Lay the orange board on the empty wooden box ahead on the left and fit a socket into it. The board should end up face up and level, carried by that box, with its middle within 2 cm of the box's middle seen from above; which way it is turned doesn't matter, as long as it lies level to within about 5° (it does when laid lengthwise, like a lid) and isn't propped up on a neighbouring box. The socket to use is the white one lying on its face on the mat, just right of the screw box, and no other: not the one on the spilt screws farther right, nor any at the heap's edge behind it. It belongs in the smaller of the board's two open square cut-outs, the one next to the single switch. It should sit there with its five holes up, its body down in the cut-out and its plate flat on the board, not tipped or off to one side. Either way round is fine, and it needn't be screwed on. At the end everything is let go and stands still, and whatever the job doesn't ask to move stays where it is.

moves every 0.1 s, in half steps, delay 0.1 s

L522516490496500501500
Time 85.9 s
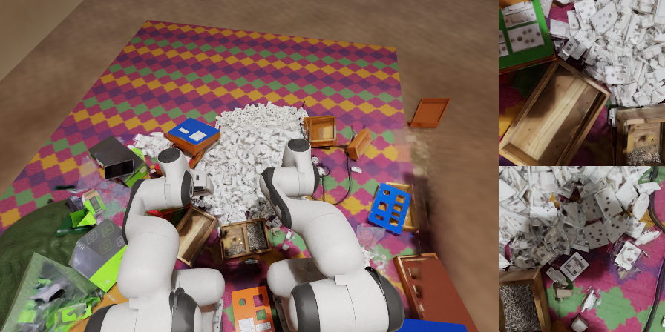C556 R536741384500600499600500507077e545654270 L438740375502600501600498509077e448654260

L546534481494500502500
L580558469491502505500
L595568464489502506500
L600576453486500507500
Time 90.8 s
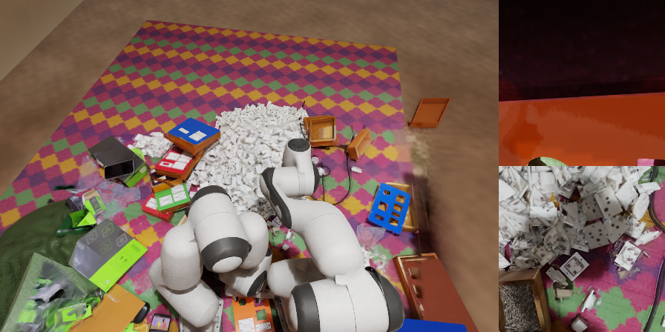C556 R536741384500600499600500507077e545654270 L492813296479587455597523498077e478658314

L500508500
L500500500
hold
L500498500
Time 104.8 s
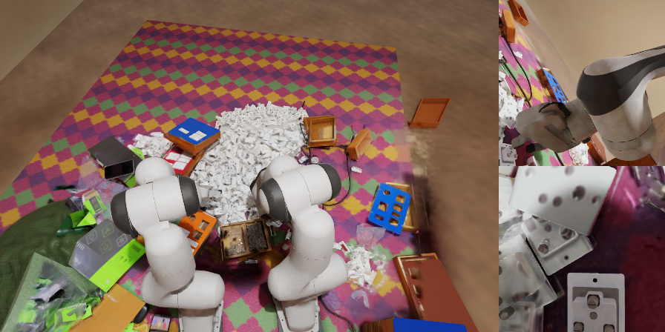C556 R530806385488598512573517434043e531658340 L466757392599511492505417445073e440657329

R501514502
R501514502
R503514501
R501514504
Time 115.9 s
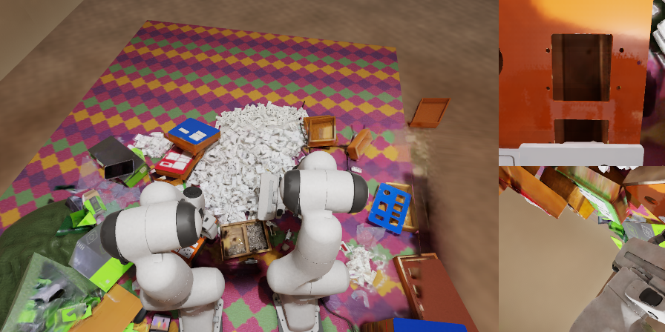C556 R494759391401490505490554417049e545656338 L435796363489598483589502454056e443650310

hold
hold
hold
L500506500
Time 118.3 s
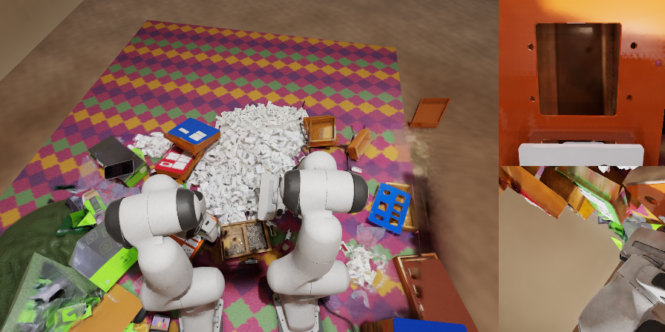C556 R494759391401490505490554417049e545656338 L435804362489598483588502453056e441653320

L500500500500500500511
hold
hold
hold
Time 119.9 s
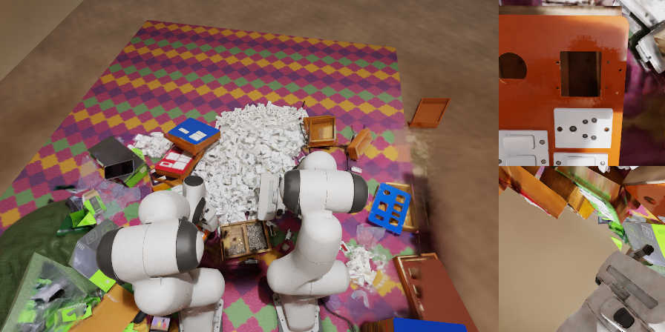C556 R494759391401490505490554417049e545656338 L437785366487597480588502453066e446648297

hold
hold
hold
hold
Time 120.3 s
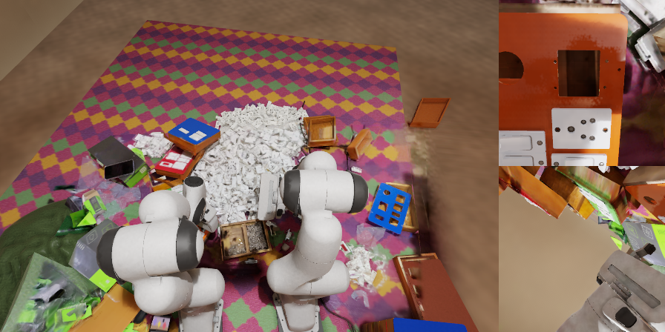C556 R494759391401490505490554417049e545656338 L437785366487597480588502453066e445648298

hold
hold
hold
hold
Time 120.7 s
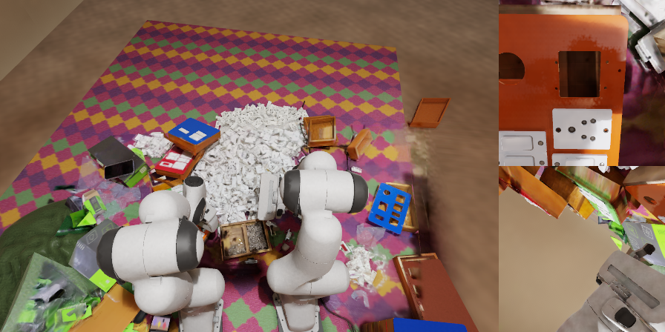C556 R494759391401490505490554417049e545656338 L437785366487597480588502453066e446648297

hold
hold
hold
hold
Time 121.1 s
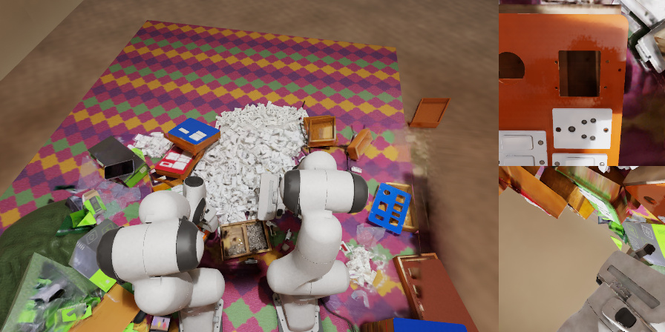C556 R494759391401490505490554417049e545656338 L437785366487597480588502453066e446648297

hold
hold
hold
hold
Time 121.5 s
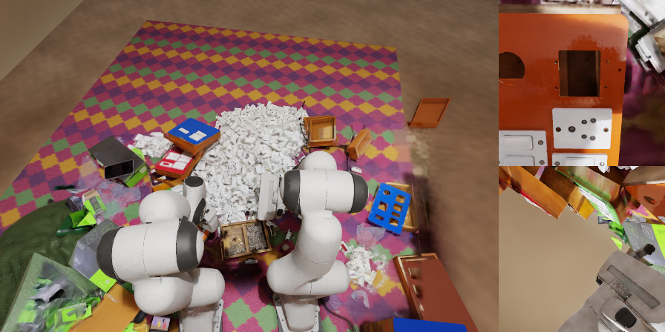C556 R494759391401490505490554417049e545656338 L437785366487597480588502453066e446648297

done
